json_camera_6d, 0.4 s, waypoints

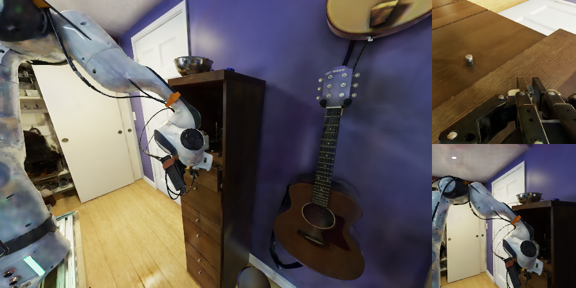R -138 134 699, -20 43 88, -55 -79 26, 12. Camera 489, 0 -96 -30
{"arm": {"position": [-0.138, 0.134, 0.699], "rotation": [-0.807, 0.432, -0.402, -0.554, -0.790, 0.263], "gripper": 0.012}}

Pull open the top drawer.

{"arm": {"position": [-0.197, 0.153, 0.633], "rotation": [-0.804, 0.445, -0.395, -0.562, -0.785, 0.260], "gripper": 0.000}}
